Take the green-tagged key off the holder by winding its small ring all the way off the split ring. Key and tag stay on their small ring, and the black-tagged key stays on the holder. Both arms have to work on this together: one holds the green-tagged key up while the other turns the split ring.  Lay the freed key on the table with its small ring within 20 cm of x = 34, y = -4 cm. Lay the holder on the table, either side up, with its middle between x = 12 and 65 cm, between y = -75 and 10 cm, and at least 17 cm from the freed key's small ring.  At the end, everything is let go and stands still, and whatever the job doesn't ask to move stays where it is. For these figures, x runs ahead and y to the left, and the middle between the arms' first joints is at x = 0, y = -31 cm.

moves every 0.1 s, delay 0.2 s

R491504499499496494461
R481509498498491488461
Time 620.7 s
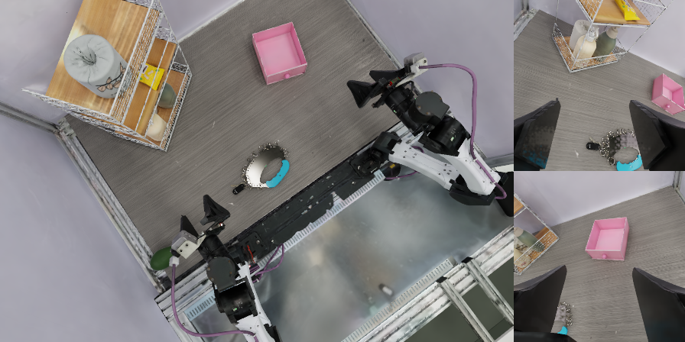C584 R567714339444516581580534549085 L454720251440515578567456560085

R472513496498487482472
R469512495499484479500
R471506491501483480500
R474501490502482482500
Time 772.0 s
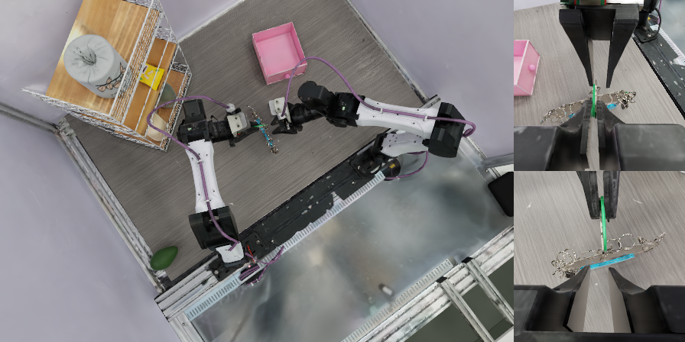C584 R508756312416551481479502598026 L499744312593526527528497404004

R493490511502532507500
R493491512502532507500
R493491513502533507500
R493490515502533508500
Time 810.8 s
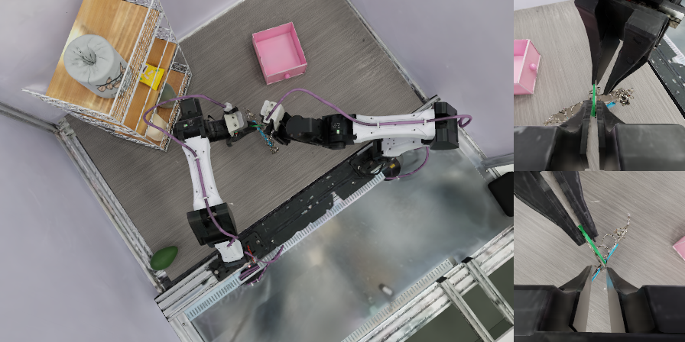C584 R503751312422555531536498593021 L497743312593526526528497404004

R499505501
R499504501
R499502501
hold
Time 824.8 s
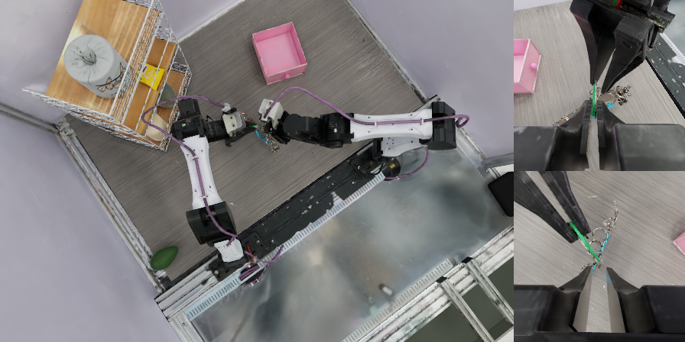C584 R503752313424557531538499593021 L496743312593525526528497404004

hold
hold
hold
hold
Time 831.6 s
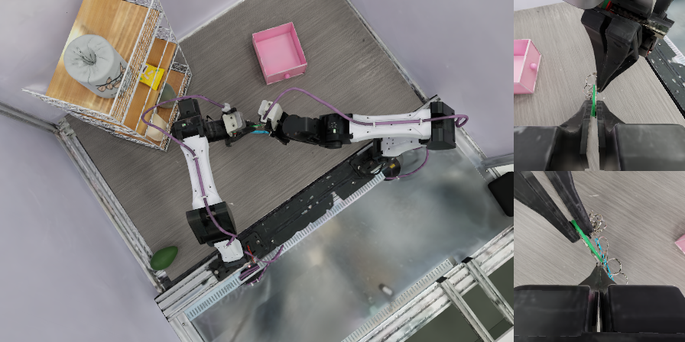C584 R503753312424558531537499593000 L496743312593525526528497404004

R499498500
R499498500
R499498500
R499498500
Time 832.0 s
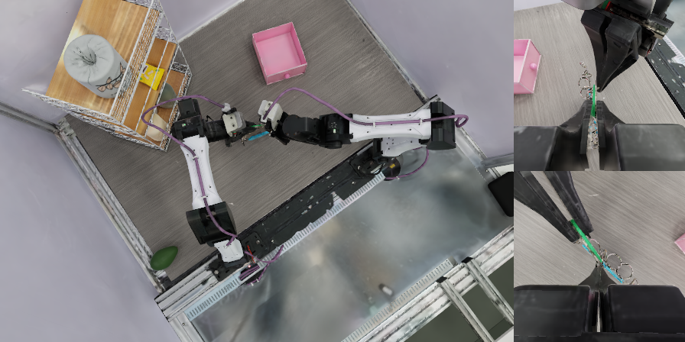C584 R503754312424558531537499593000 L496743312593525526528497404004

R499498500
R499498500
R499498500
R499498500
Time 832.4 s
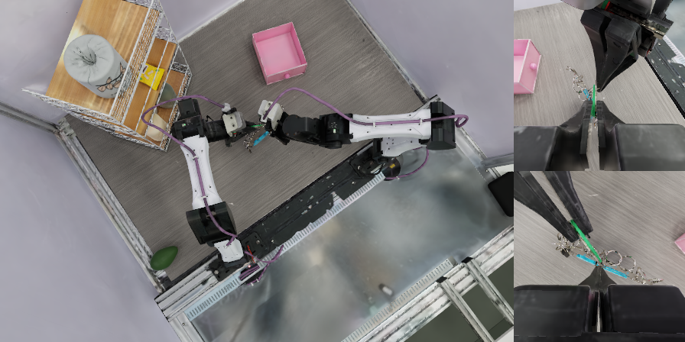C584 R503754312424558531537498593000 L496743312593525526528497404004

R499498499
R499498499
R499498499
R499498499
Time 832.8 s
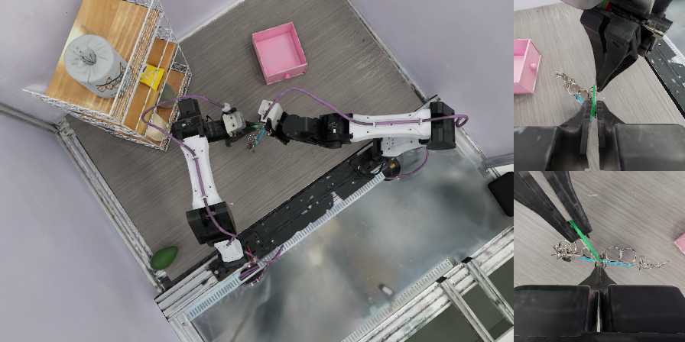C584 R503754313424558531537498593000 L496743312593525526528497404004

R499498499
R499498499
R499498499
R499498499
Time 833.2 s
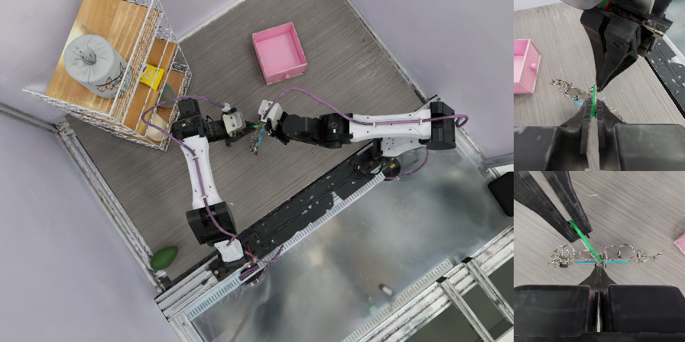C584 R503754313424558531537498593000 L496743312593525526528497404004

R499498499
R499498500
R499498500
hold
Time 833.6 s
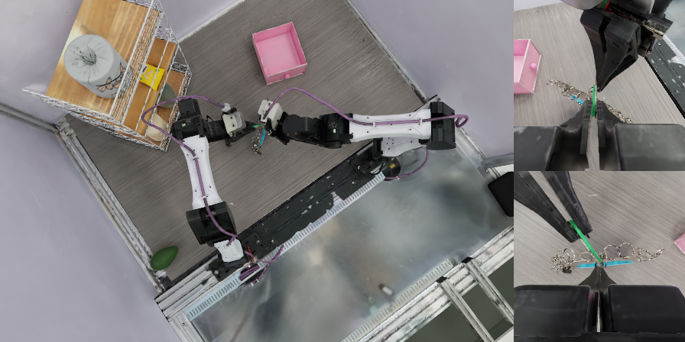C584 R503754313424558531537498593000 L496743312593525526528497404004

hold
hold
hold
hold
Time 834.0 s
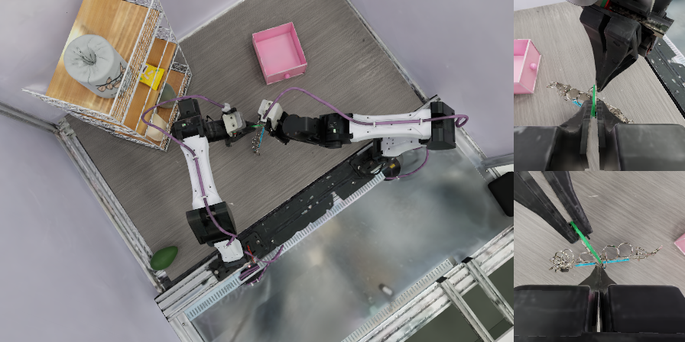C584 R503753313424557531537499593000 L496743312593525526528497404004

hold
hold
hold
hold
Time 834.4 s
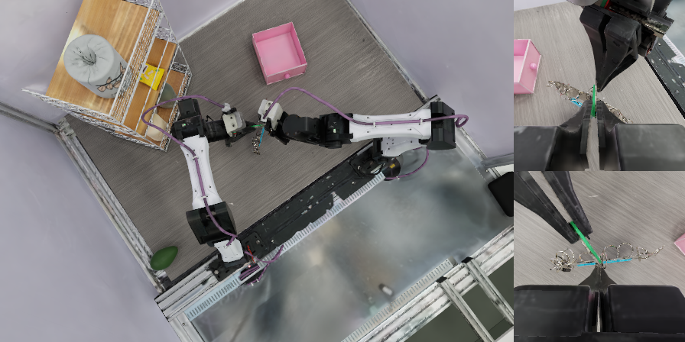C584 R503753313424557531537499593000 L496743312593525526528497404004

hold
hold
hold
hold
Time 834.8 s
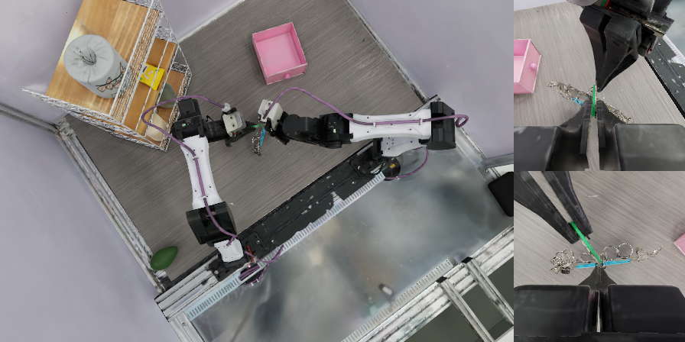C584 R503753313424557531537499593000 L496743312593525526528497404004

hold
hold
hold
hold
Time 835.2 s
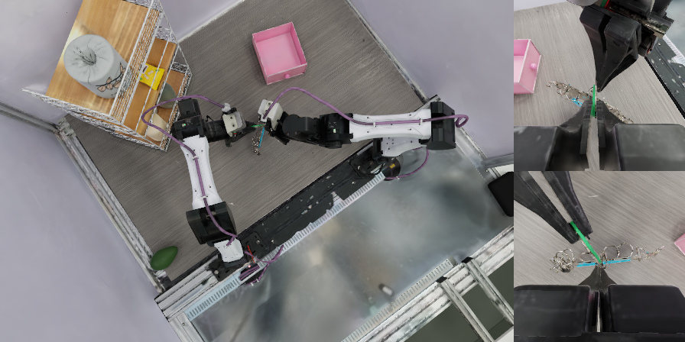C584 R503753313424557531537499593000 L496743312593525526528497404004

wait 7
R503499499
R505497498
R506497497
R506497498500500500521
R505497499500500500521
R505498499500500500519
R504498499
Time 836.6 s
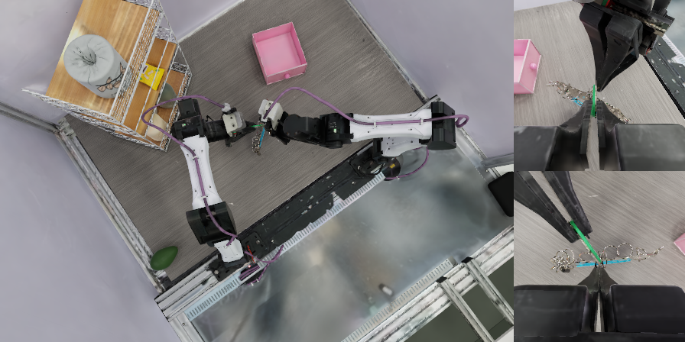C584 R503753313424557531537499593010 L496743312593525526528497404004

R504498499
R503500499
R502502499
R501503499
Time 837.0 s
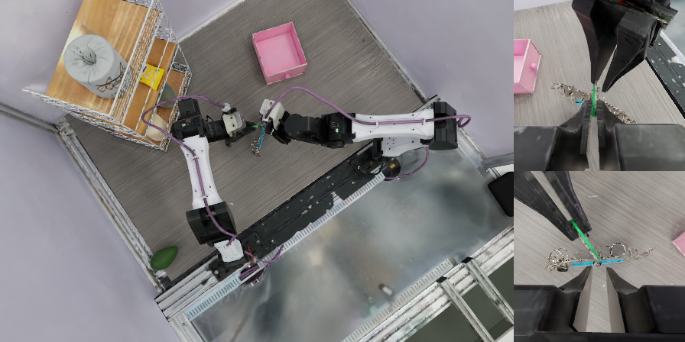C584 R504752313424557531537499593020 L496743312593525526528497404004

R501504499
R501504499
R501504500
R501504500
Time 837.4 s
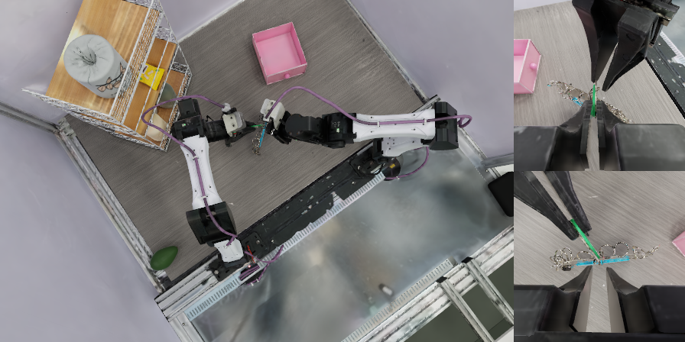C584 R504751312424557531537499593020 L496743312593525526528497404004

R501503500
R501504500
R501504500
R501504500
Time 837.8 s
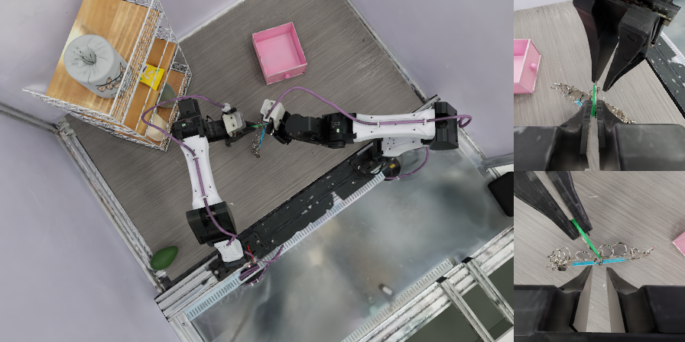C584 R504751312424557531537499593020 L496743311593525526528497404004

R501503500
R500503500
R500502501
hold
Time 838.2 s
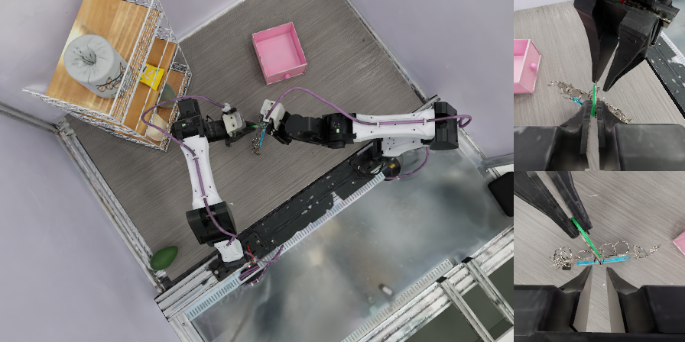C584 R504752312424557531537499593020 L496743311593525526528497404004

hold
hold
hold
hold
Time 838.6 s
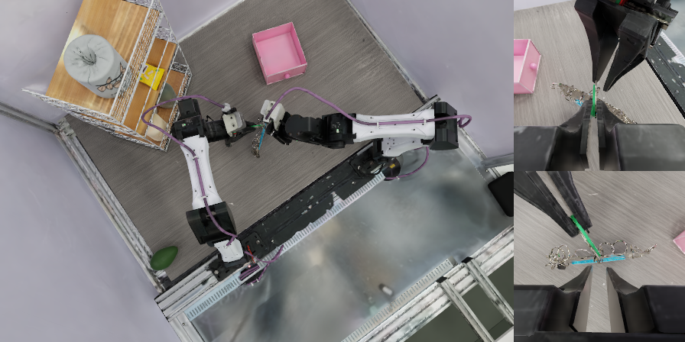C584 R504752312424558531537499593021 L496743311593525526528497404004

hold
hold
hold
hold
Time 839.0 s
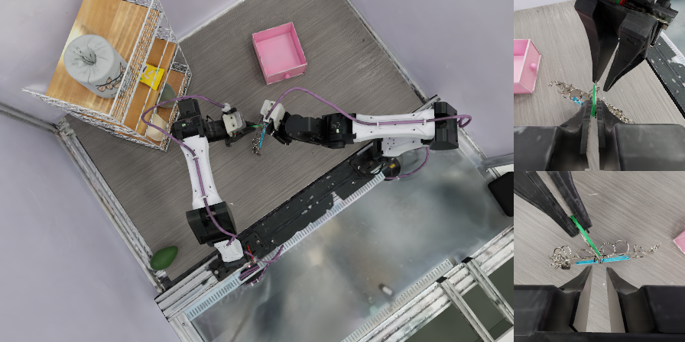C584 R504752312424558531537499593021 L496743311593525526528497404004

hold
hold
hold
hold
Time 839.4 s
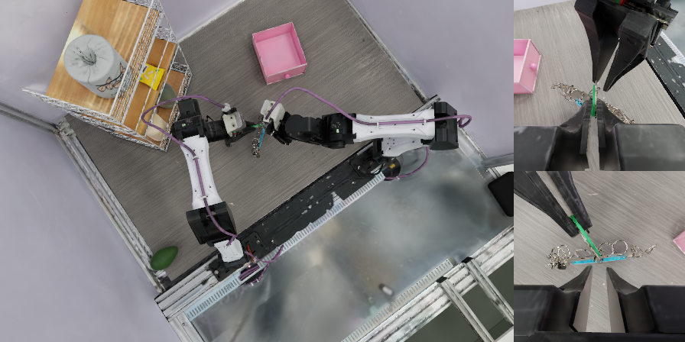C584 R504752312424558531537499593021 L496743311593525526528497404004

hold
hold
hold
hold
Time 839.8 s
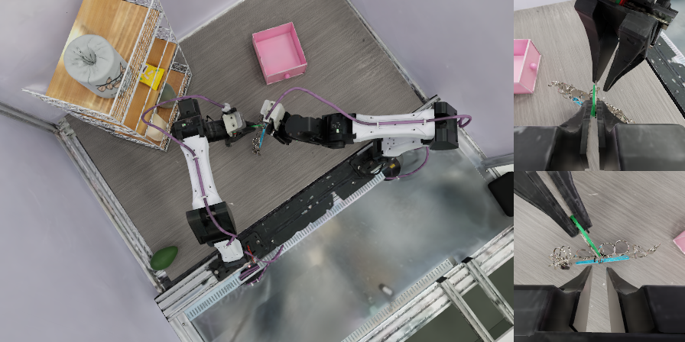C584 R504752312424558531537499593021 L496743311593525526528497404004

hold
hold
hold
hold
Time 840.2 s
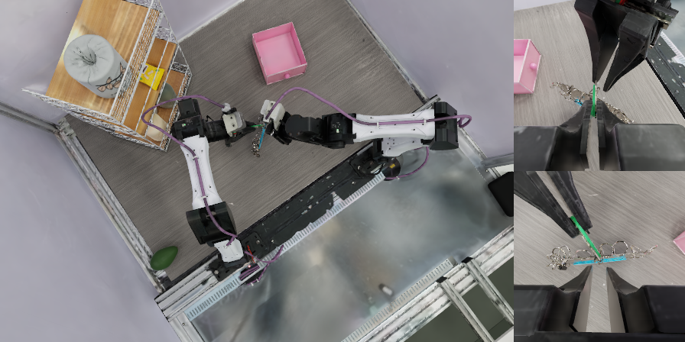C584 R504752312424557531537499593021 L496743311593525526528497404004

hold
hold
hold
hold
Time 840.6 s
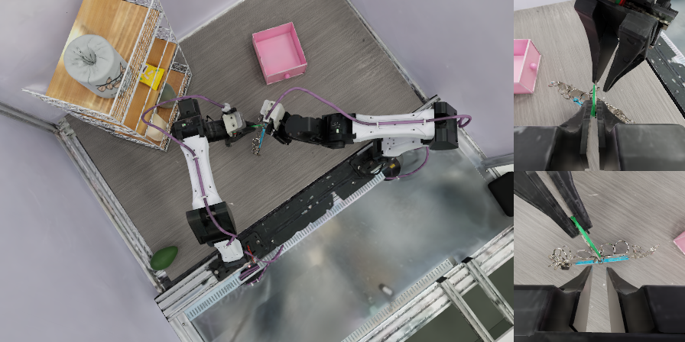C584 R504752312424557531537499593021 L496743311593525526528497404004

hold
hold
hold
hold
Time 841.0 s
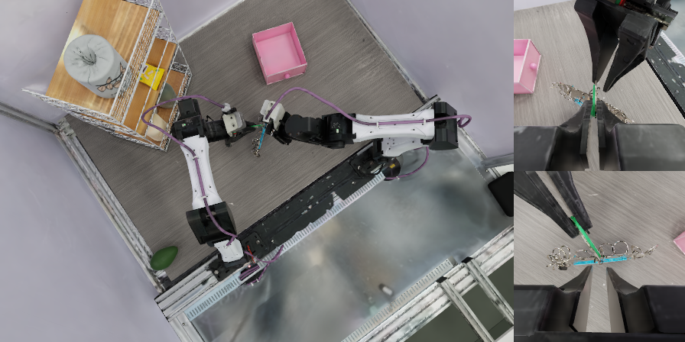C584 R504752312424557531537499593021 L496743311593525526528497404004

hold
hold
hold
hold
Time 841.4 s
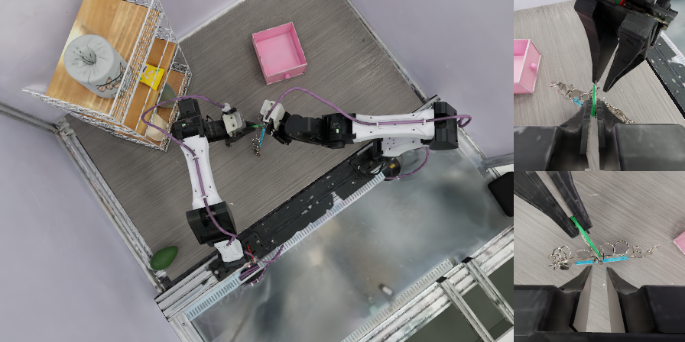C584 R504752312424557531537499593021 L496743311593525526528497404004

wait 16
R497499501
R495499502
R493499503
R493496503
R494493502
R494490501500500503500
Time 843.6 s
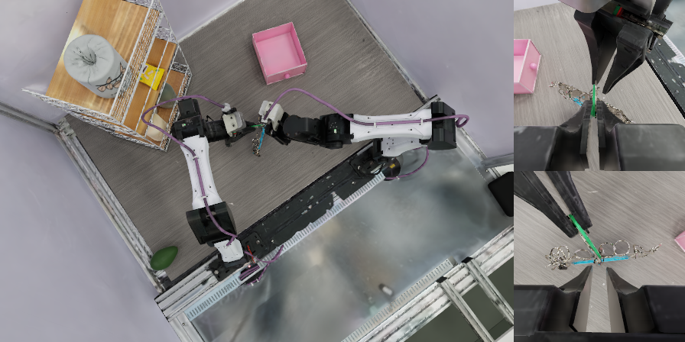C584 R504755312425559531537498593021 L496743311593525526528497404004

R494489500500499504500
R495489500500499503500
R495489500500500503500
R496490500
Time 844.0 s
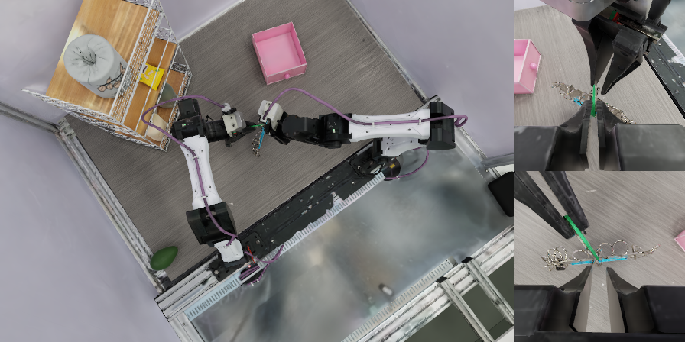C584 R503755313426559531537498593021 L496743311593525526528497404004

R496491500
R498495500
hold
hold
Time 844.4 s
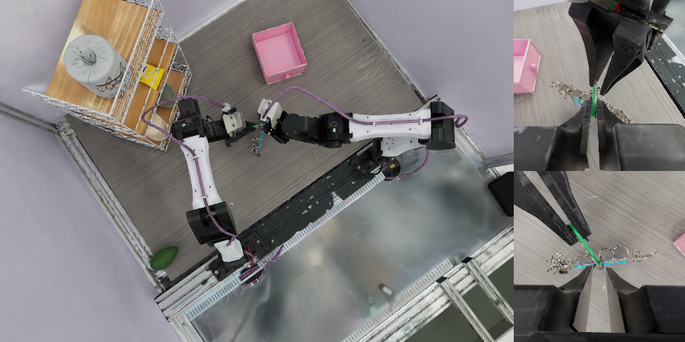C584 R502753313424557531537499593021 L496743311593525526528497404004

hold
R500500500500499500479
R500500500500499500479
R500500500500499500487
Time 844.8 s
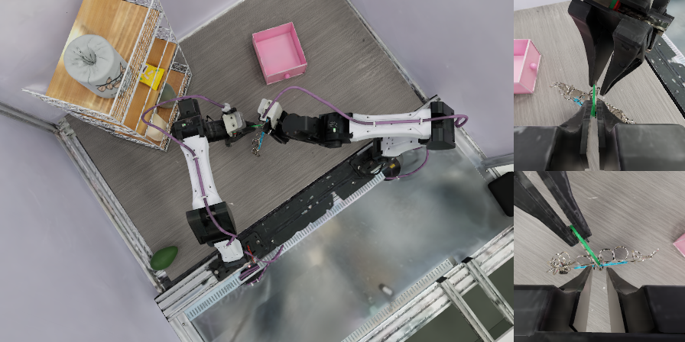C584 R502752313424557531537499593017 L496743312593525526528497404004

hold
hold
hold
hold
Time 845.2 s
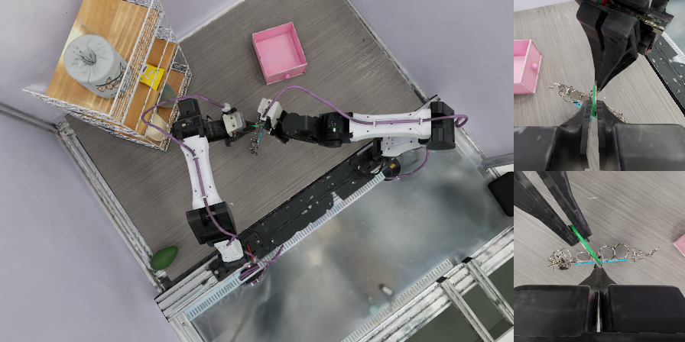C584 R502752313424557531537499593000 L496743312593525526528498404004

hold
hold
hold
hold
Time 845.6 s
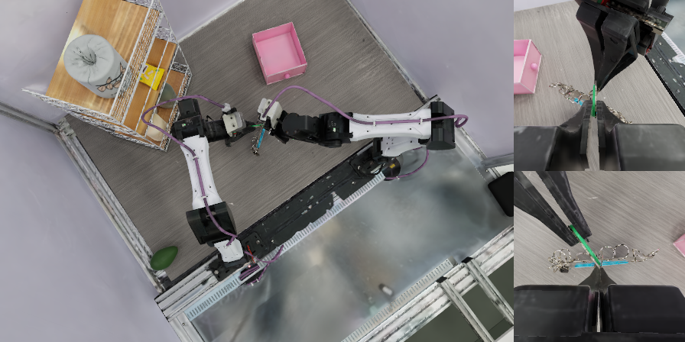C584 R502752313424557531537499593000 L496743312593525526528497404004

hold
hold
hold
hold
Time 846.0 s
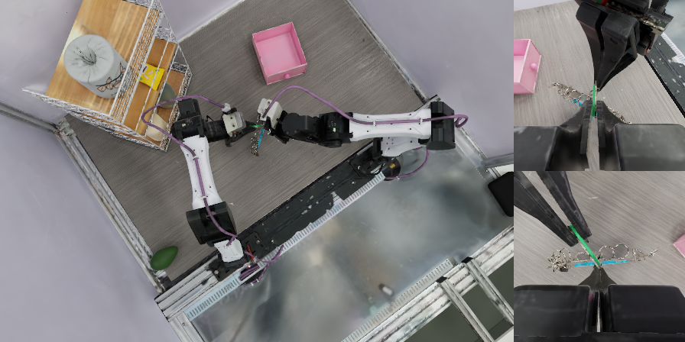C584 R502752313424557531537499593000 L496743312593525526528497404004

hold
hold
hold
hold
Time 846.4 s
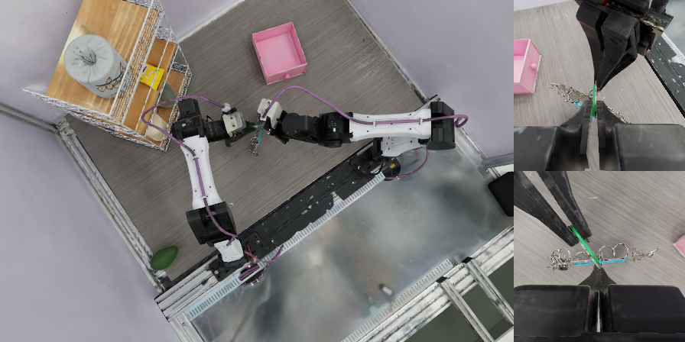C584 R502752313424557531537499593000 L496743312593525526528497404004

hold
hold
hold
hold
hold
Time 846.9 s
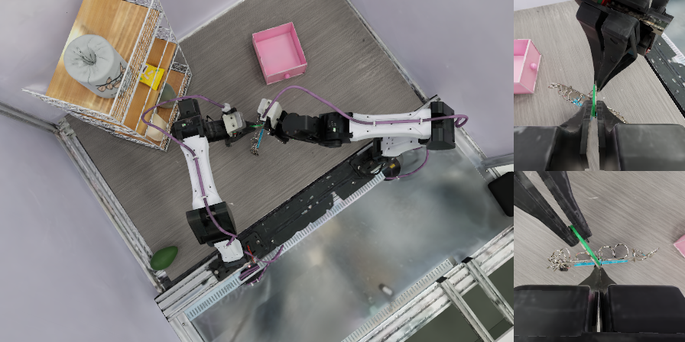C584 R502752313424557531537499593000 L496743312593525526528497404004

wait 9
R502501499
R504501499
R504502499500501500520
R504504499500501500520
R503506500500501499518
R503508501
R502508501
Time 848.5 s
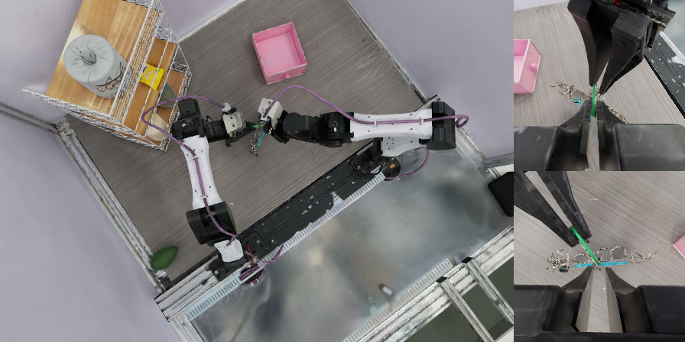C584 R502752313423557531537499593018 L496743311593525526528497404003

R501508502
R501508501
R501509501
R502509500
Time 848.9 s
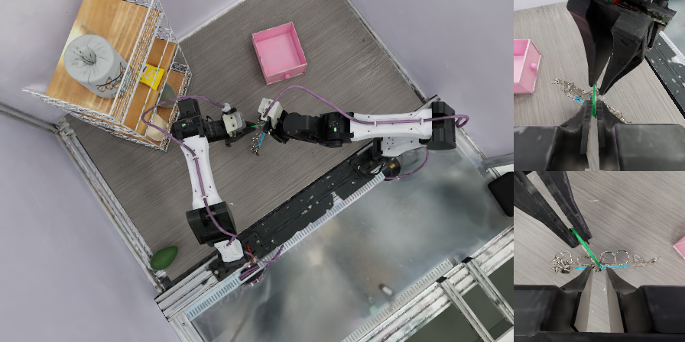C584 R502751313423556531537499593019 L496743311593525526528497404003

R502509501
R502509501
R502510501
R502509500
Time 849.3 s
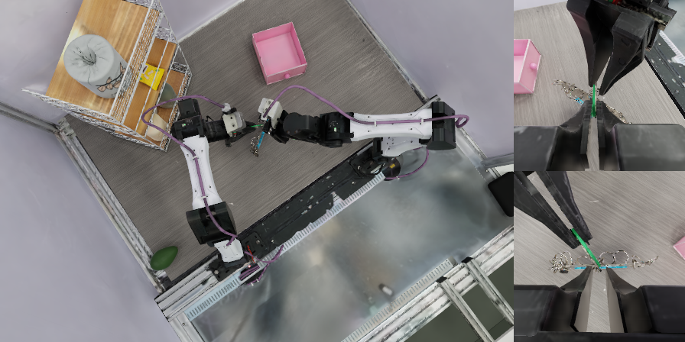C584 R502751313423556531537500593019 L496743311593525526528497404003

R502509500
R502508501
R502507501
R501503501
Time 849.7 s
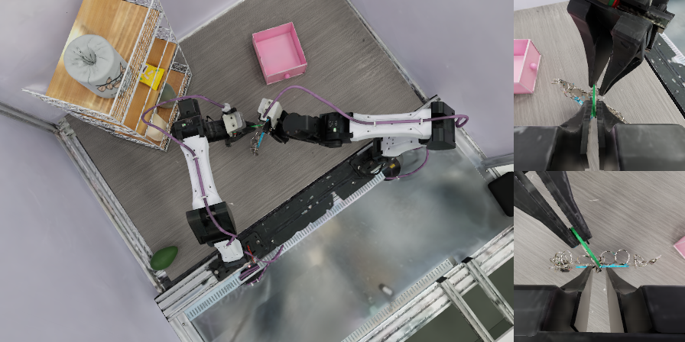C584 R502752313423556531537499593019 L496743311593525526528497404003

hold
hold
hold
hold
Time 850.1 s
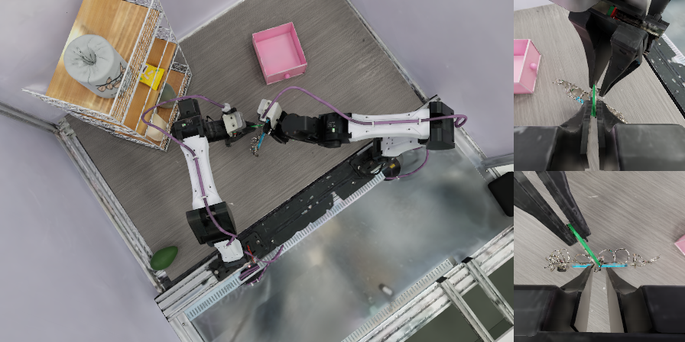C584 R502754313424557531537499593019 L496743311593525526528497404003

hold
hold
hold
hold
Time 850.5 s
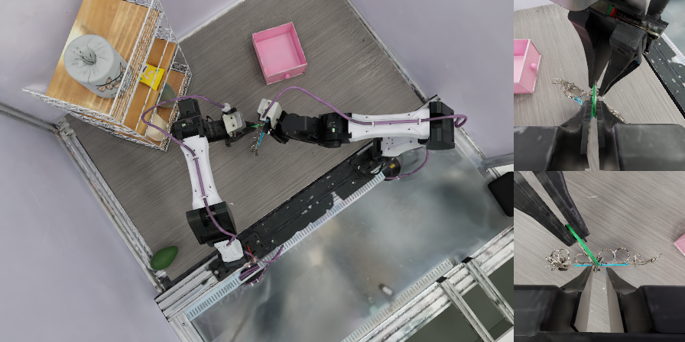C584 R502754313424557531537499593019 L496743311593525526528497404003

hold
hold
hold
hold
hold
